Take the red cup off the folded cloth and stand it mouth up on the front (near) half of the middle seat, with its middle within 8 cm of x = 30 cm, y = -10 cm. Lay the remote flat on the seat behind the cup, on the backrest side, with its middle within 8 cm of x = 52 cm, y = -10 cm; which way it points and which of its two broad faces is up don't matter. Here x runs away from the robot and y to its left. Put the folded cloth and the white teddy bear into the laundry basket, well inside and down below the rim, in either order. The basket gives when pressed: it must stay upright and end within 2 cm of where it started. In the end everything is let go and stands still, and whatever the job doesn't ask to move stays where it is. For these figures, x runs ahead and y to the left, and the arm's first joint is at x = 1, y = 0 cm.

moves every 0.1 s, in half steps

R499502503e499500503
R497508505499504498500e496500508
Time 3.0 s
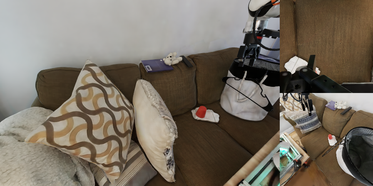C534 R645579431503596471409491459088e662476338

R494516513501508496500e493502517
R488528521502514493500e488504529
R483540531501520491500e482506542
R479552538502526487500e476510554
R475564546503532484500e469514565
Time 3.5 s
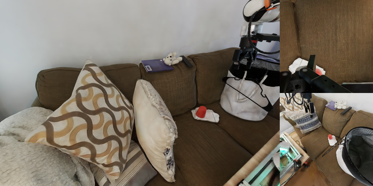C534 R643586434505596472405495469088e660477343

R471572552505536482500e461518574
R468580557503540478500e453524583
R466588562505544475500e445530590
R467596566508546472500e436538593
R467604567509550470500e427544593
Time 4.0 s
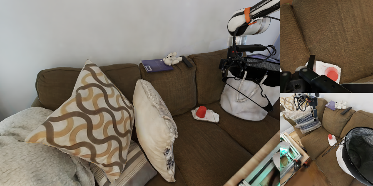C534 R638602441511596473401509494088e653481355

R469612567513550468500e420552591
R471618566516552465500e413560589
R473622566520554464500e407568583
R475626565522554463500e402576579
R479626564526552464500e397584572
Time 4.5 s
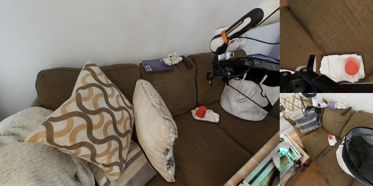C534 R633624450523595478408528527088e638491369

R481626563530552463500e394592562
R484626560532550464500e393598554
R486624559537548465500e392604544
R488620559539544466500e394608535
R490614558544542469500e396612523
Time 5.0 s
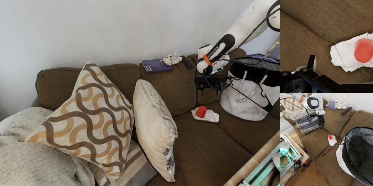C534 R630647457538592489429537560088e621506377

R490608558545540471500e402614515
R491602556548536474500e407616505
R491594556548532478500e413616499
R490586554548528480500e419614491
R490578552547524483500e428612486
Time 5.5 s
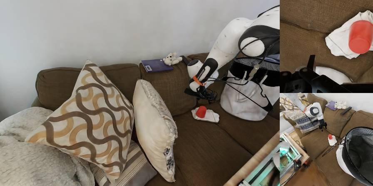C534 R629665464550586505449525582088e605525377

R489572550548520486500e435608481
R486564549545518489500e443602479
R487558544542514493500e451596478
R486550542538512494500e459590478
R488542540534510495500e466580480
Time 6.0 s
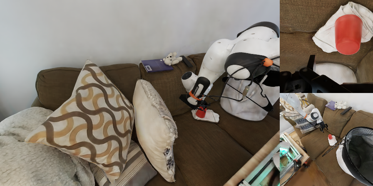C534 R627676469557580521458505591088e596540374

R488534535531508498500e473570482
R487528532527506500500e478560484
R490522527521504499500e485548486
R492514521515502499500e489536491
R495508518508502499500e494524496
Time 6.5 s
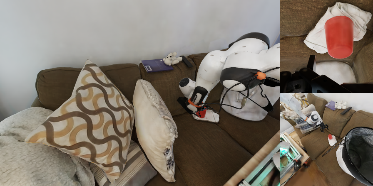C534 R625681472558576530461494592088e592548371

R497504516
R496502514
R497500511
R497502509
R498502507
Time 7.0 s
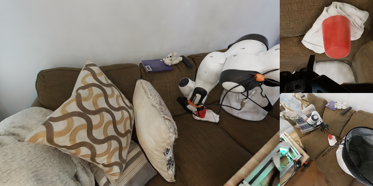C534 R625681473558575531461492592088e592549371

R499502504
hold
hold
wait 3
R519520506501500502500
R538542515
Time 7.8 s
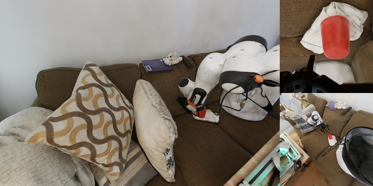C534 R626682474558575531462492592088e592551371

R549556522499500504500
R554572531500500506500
R553578533501500508500
R545576534499500509500
R525558525499498509500
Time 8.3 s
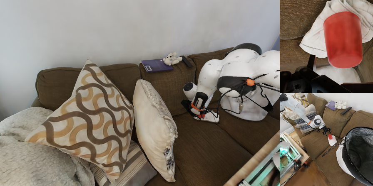C534 R636691477559575530464491593088e596559377

R516548522499498509500
R511540520501496508500
R510538518500496506500
R509536516498496507500
R508534512498496507500
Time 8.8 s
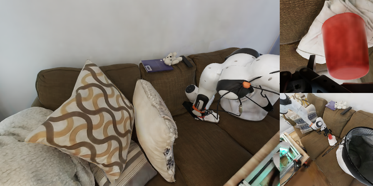C534 R641698481558576530464490593088e600565382

R506530513498496507500
R504526511498496507500
R504526511498496507500
R503526510498496507500
R501522508498496507500e523502524
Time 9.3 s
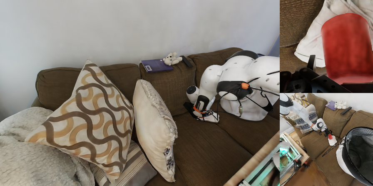C534 R644701482557576530465490593088e602567383

R498518507498496507500e519498521
R496514506497496505500
R494508506499496504500
R493508504499496504500
R492508502
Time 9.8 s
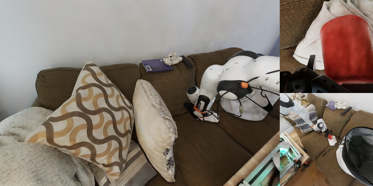C534 R644702483556577530464490593088e604568385

R494506502
hold
hold
R497496499
R497496497
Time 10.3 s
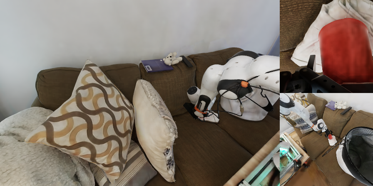C534 R644703483555578531463490592088e605568386

R497496497
R499496496
R501496496
R503496495
R504498494
R504498494
R504498494
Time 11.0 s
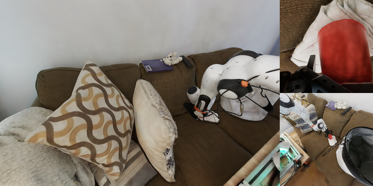C534 R643703483554578531463489592088e605568386

R503498495499500498460
R503498497500500500460
R501498497500500500460
R499498498500500500460
R498498501500500500460
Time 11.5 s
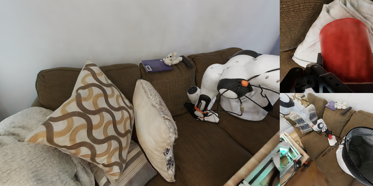C534 R644703483555578530464490593067e605567386

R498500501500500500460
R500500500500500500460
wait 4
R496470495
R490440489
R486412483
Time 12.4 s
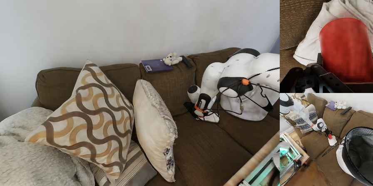C534 R643701482555578530464490593067e604565386

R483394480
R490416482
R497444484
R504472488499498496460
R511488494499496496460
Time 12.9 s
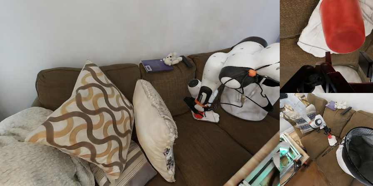C534 R640689479554579529465489593042e601553382

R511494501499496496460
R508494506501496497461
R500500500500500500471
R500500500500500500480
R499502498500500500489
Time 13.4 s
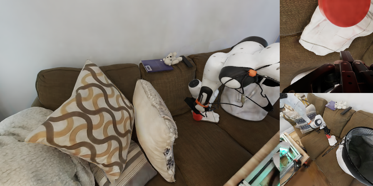C534 R641688479555578529464490593001e600553382

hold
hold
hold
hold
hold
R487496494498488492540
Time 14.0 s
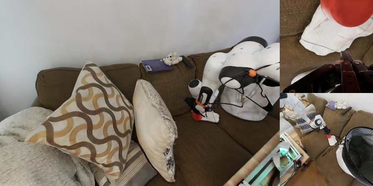C534 R641688479555578529464491593002e600553381

R476492485494474483540
R467488477494464477540
R465486471495458472540
R467486471494456470540
R472488473494454468540
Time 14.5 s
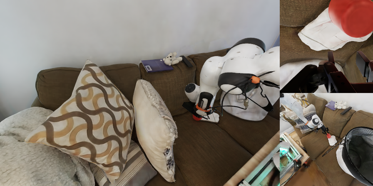C534 R635686474557573537446500584039e594553373

R475492476494454468540
R477496480496454468540
R475504483496454468531
R474512483496454468522
R472522486496454468513
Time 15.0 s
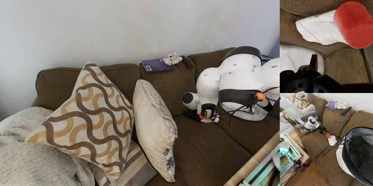C534 R628686467558564550425518564085e586559359

R470530487496454470505
R472532490497456472500
R475530494496460474500
R480524498497464478500
R487516506499474484500
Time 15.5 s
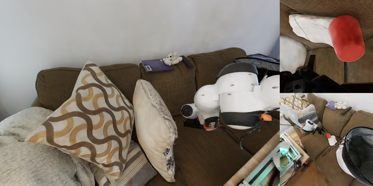C534 R622691462554558561416531545087e583568348

R490512509500480487500e502528487
R490512509500482487500e503522495
R486512509501482489500
R484514507501484491500
R479516507502484493500
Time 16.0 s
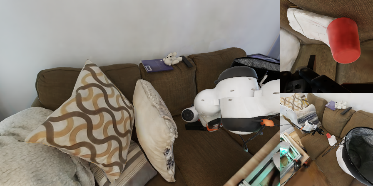C534 R621692461552556565415539534087e583571345

R481518506502484493500
R484516509503486495500
R490514514503490497500
R493510517504494499500
R493508517504496501500
